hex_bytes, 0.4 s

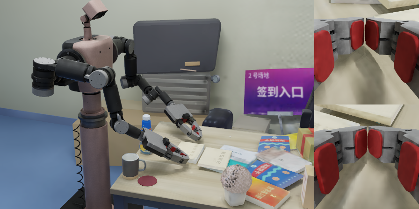R 149 891 1639, 82 55 18, 14 11 -98, 12. L 238 896 1888, 55 47 -69, -74 -10 -66, 12. Camera 931, 0 34 94, 100 0 0

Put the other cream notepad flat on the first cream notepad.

7DE7ED816800800800E337D682481C8018007FDE32
